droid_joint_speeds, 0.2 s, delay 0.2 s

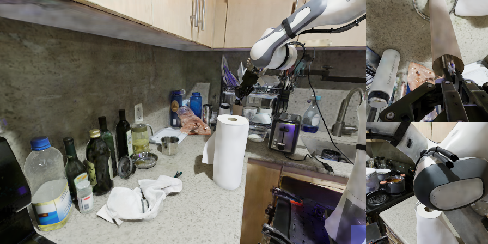R joints 8 -12 -47 -138 -3 153 -18, 451 -355 304, 38 -15 -91, 37 93 -1, 9. Camera 221 561 486, 49 -81 -32, -85 -53 2

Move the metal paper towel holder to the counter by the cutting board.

[-0.01, -0.01, 0.01, -0.03, 0.00, 0.03, 0.03, 0.44]
